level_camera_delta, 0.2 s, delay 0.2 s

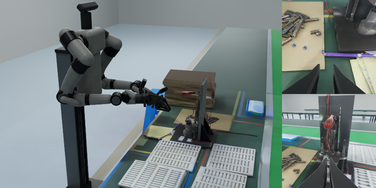R 106 642 1689, 100 -5 -8, -8 -1 -100, 4. L 166 778 1857, 79 50 -35, -41 0 -91, 19. Base. Camera 868, 0 34 94, 100 0 0

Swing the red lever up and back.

R500500500500500500501 L500500500500500500501 B520498500
